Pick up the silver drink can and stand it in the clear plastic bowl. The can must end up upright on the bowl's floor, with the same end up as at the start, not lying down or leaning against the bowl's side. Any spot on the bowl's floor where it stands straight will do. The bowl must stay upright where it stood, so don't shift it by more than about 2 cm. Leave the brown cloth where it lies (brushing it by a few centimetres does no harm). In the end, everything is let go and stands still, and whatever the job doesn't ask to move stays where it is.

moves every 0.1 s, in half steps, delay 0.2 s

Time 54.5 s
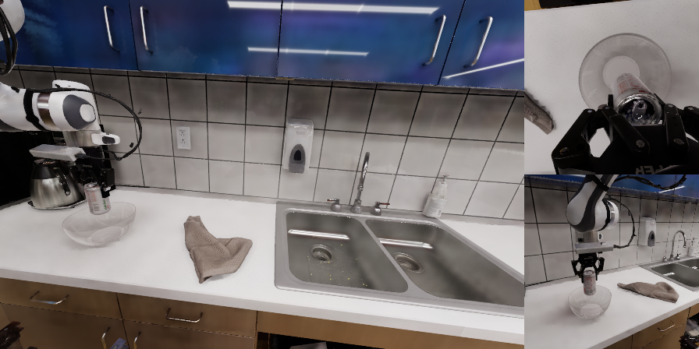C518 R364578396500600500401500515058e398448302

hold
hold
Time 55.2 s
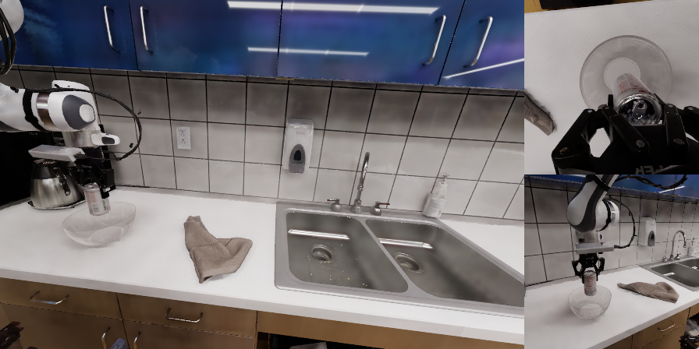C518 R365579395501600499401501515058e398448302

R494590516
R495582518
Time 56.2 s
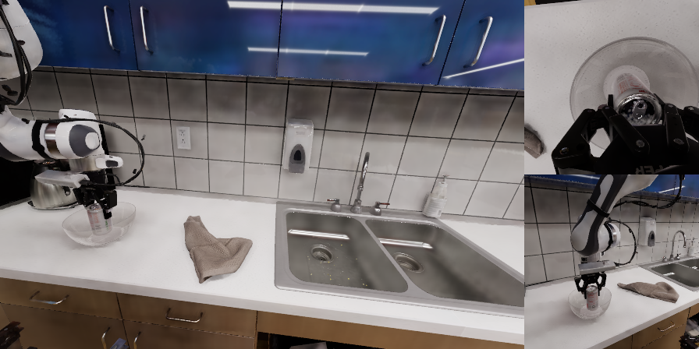C518 R365597393500600498401500515058e396456309

R492536524
R492530524
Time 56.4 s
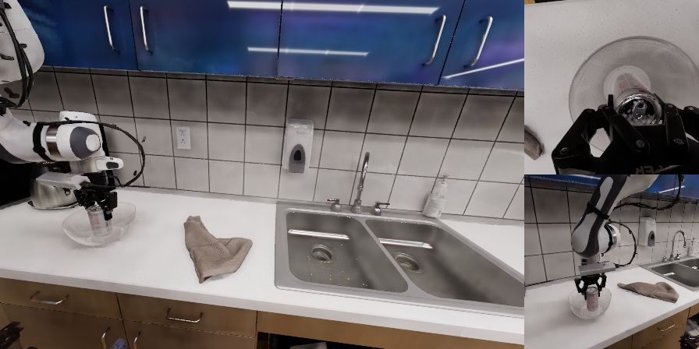C518 R365598393500600498401500515058e396457310

R492526524
R492520524
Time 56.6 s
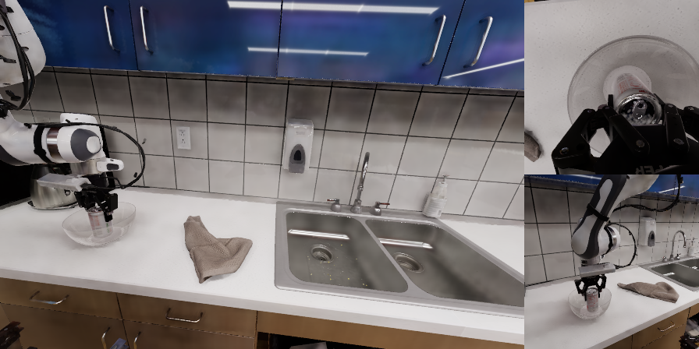C518 R365600393500600498401500515058e396457310

R492518524
R492516524
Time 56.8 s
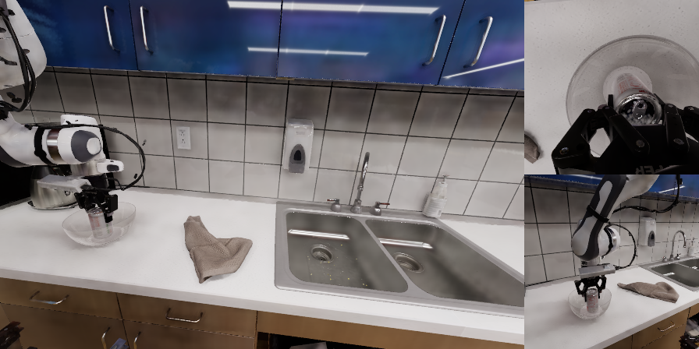C518 R365600393500600498401500515058e396458311

R494518523
R494516521
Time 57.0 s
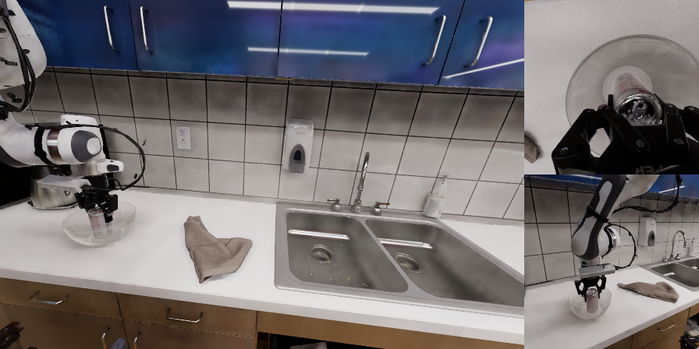C518 R365601393500600498401500515058e395458311

R497514514
R498508508
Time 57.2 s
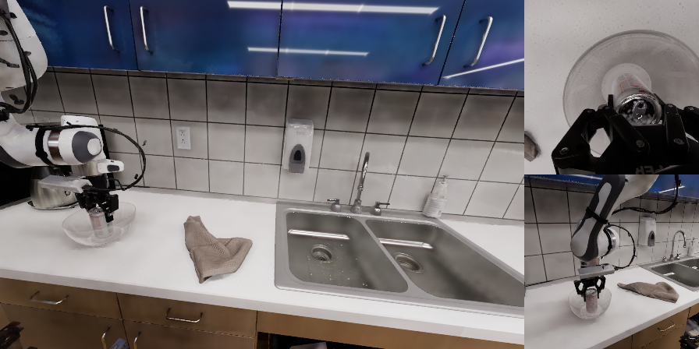C518 R364601394500600499401500515058e395459312

R498502504
hold
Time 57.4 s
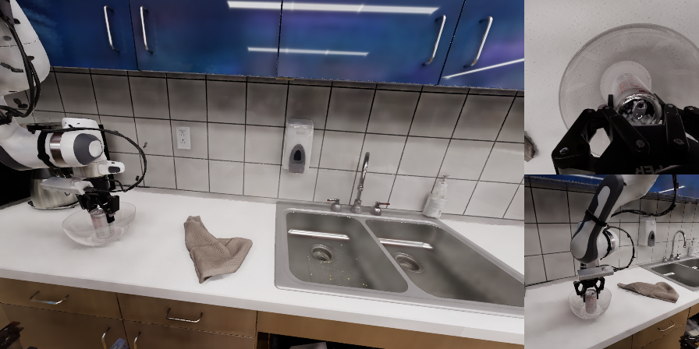C518 R364603396500600500401500514058e395460312

hold
R501500494
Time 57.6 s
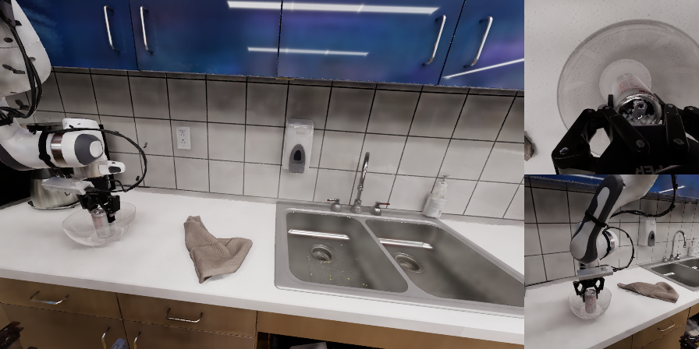C518 R364603396500600500401500514058e395461313

R501500494
R501500494
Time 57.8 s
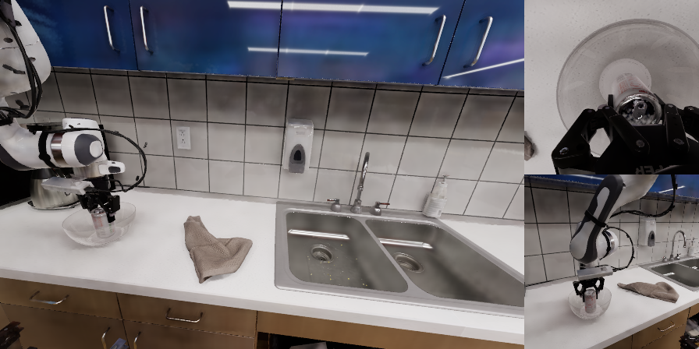C518 R364603396500600500401500515058e395461313

R501500494
R501500494
R501500494
R501500494
R501500494498500501530
R501500494498500501530
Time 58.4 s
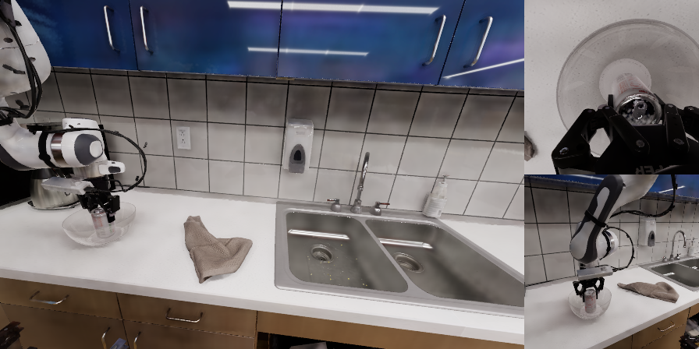C518 R364603396500600500401500515058e395461313

R501500494498500501530
R501498497500500500523
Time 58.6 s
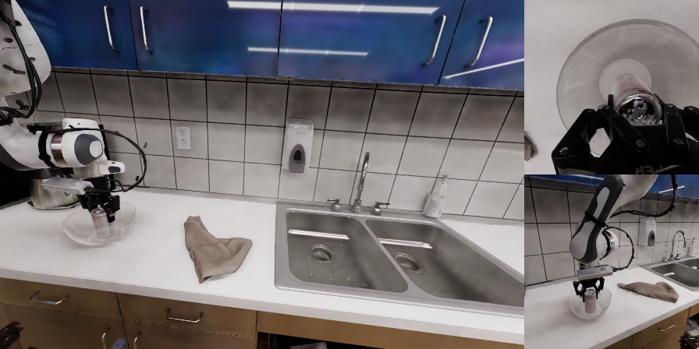C518 R364603396500600500401500515062e395461313

R501484497500500500514
R501470497500500500506
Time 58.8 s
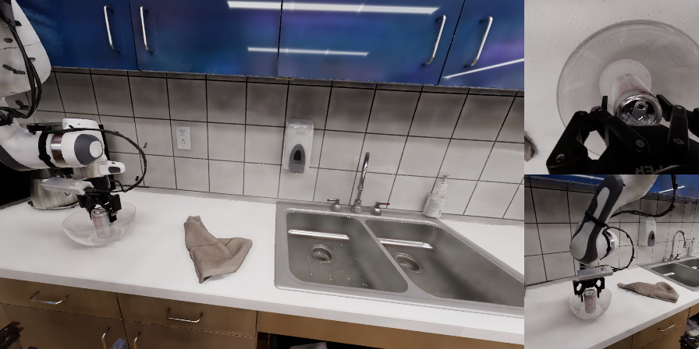C518 R364603396500600500401500515078e395461313

R501432497
R501396497
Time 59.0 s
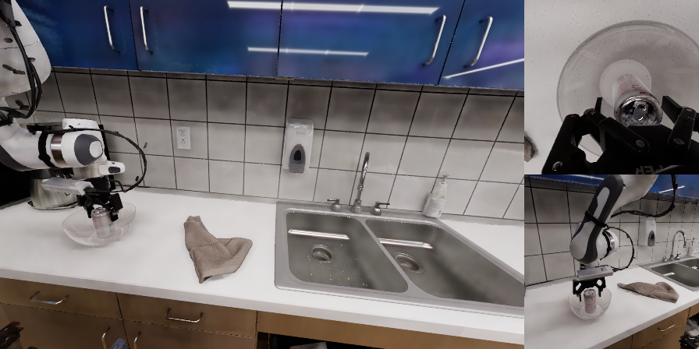C518 R364603396500600500401500515088e395461313

R502370492
R503354486
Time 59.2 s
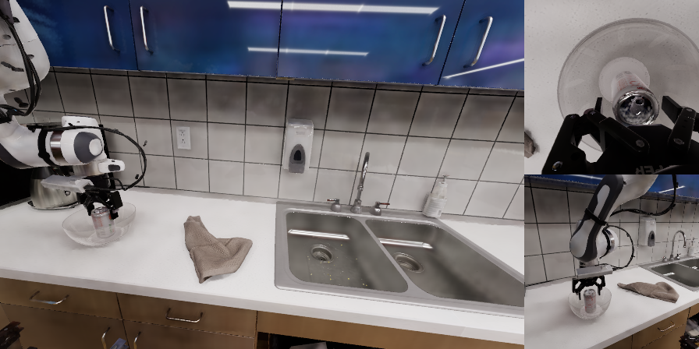C518 R364600397500600501401500515088e395459311

R504390481
R503432476
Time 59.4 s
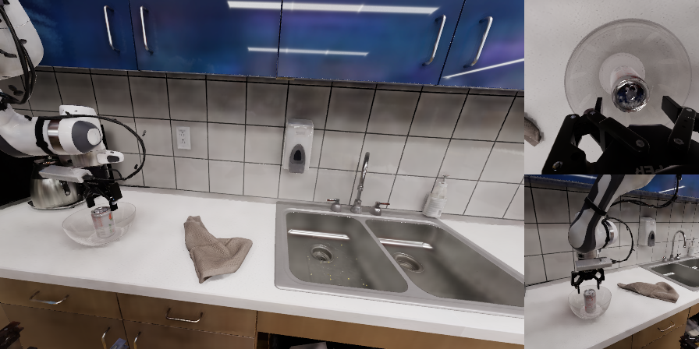C518 R364591399500600502401500515088e396455308

R502472474494500502500
R502496477494500502500
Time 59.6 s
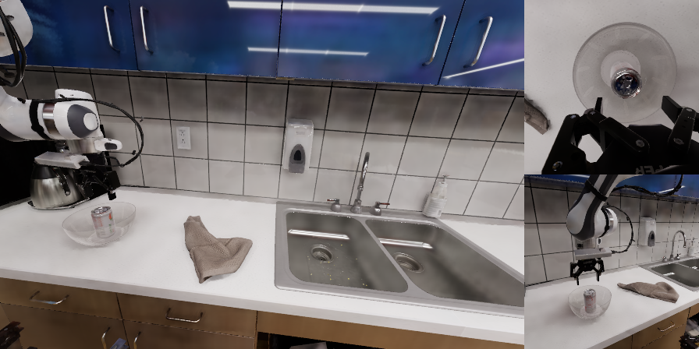C518 R364582399501600503401500515088e397451305

R499502481494500502500
R498498487
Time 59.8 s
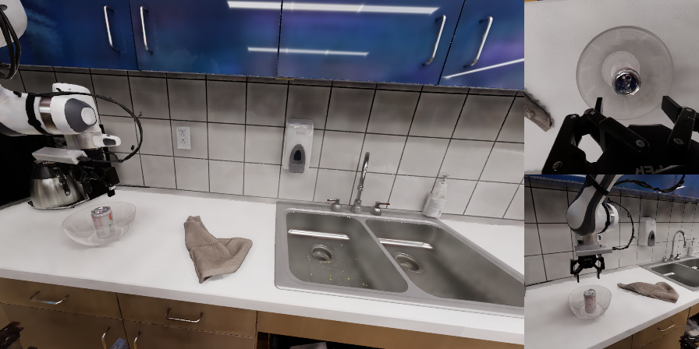C518 R364580398501600502401500515088e397449303

R497494492
R497492495
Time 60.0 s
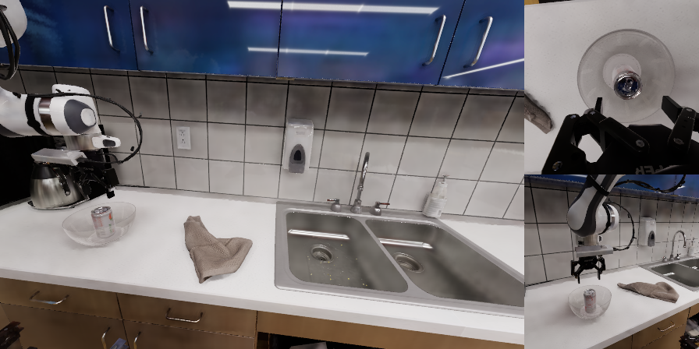C518 R364581397501600502401501515088e397449303

R499492498
R501492502
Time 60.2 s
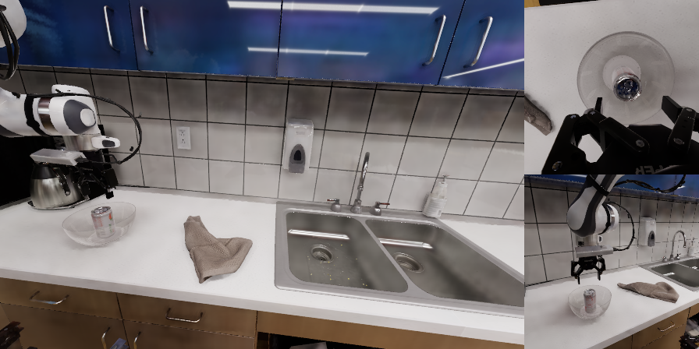C518 R364581396501600501401501515088e397449303

R501496502
hold
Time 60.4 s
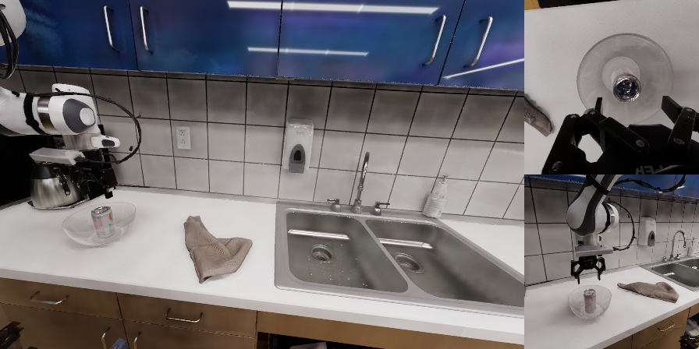C518 R364580396500600500401500516088e398449303

hold
hold
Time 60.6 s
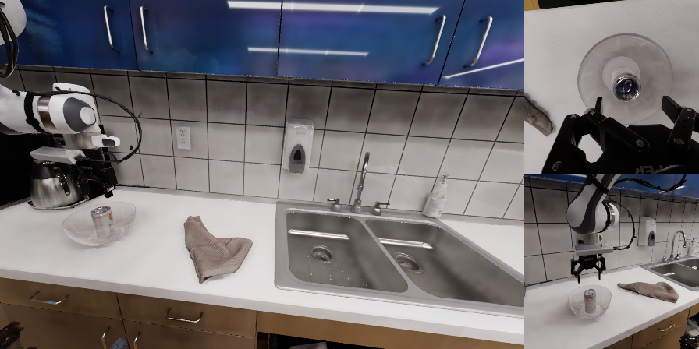C518 R364580396500600500401500516088e398449302

hold
hold
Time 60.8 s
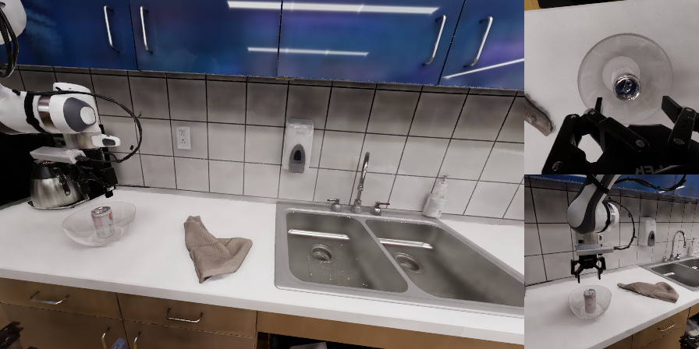C518 R364580396500600500401500515088e398449302

hold
hold
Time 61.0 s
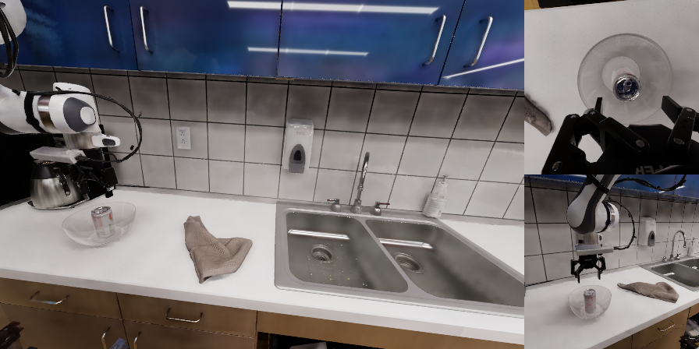C518 R364580396500600500401500515088e398449302

hold
hold
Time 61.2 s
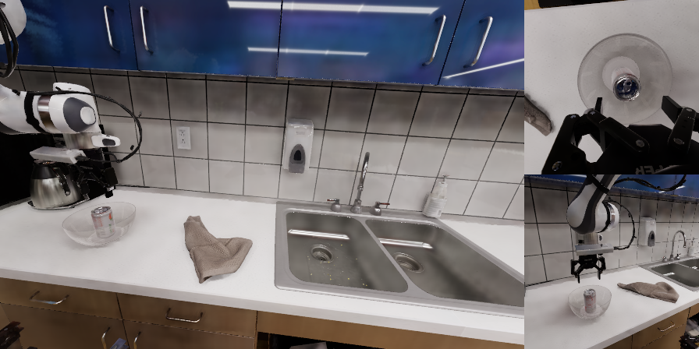C518 R364580396500600500401500515088e398449302

hold
hold
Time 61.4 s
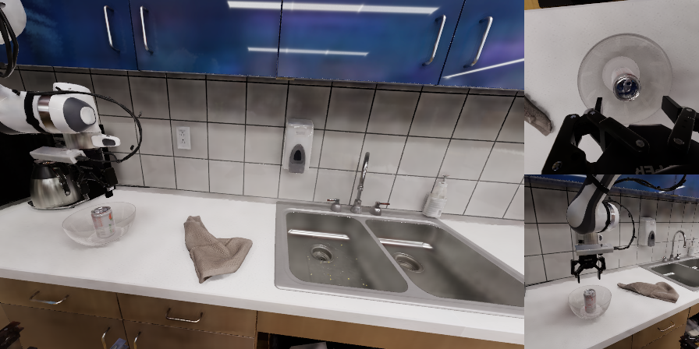C518 R364580396500600500401500515088e398449302

hold
hold
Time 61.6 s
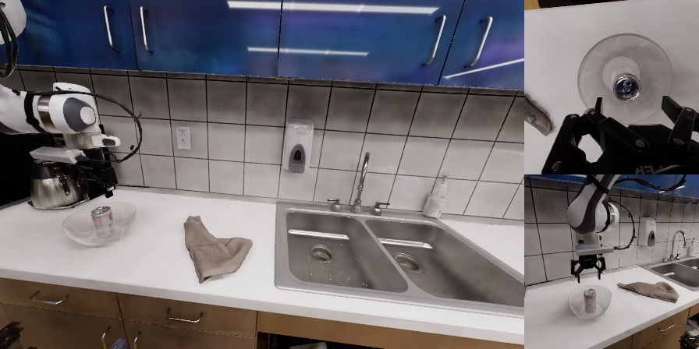C518 R364580396500600500401500515088e398449302

hold
hold
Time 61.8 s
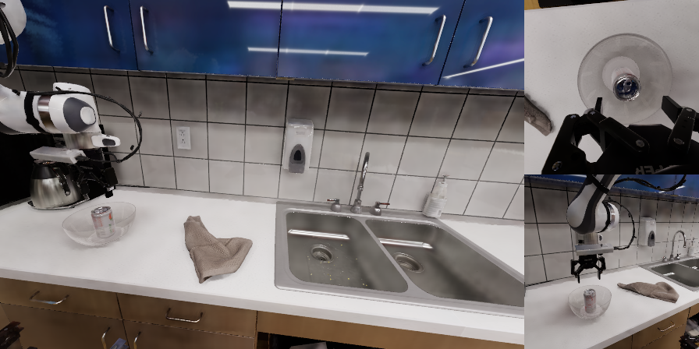C518 R364580396500600500401500515088e398449302

done
